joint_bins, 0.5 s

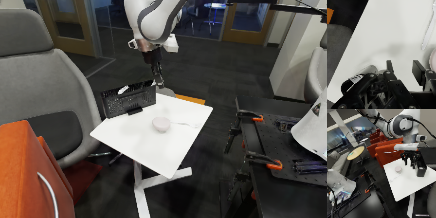R joints -11 34 -6 -109 -10 130 -24, 539 -200 152, -25 -13 -96, -25 97 -7, 36. Camera 409 478 536, 13 -79 -60, -98 -19 3

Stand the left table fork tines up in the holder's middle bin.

118 106 134 58 142 214 138 104
